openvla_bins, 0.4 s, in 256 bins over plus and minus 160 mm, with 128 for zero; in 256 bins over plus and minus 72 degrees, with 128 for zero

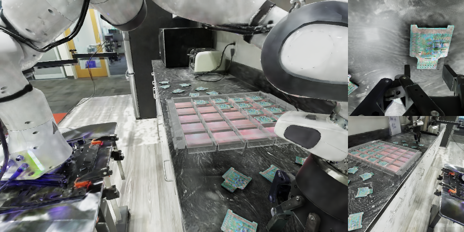R 172 203 263, -18 88 44, 4 45 -89, 52. Camera 324, -3 -89 -45

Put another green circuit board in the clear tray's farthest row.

128 127 128 128 128 129 1
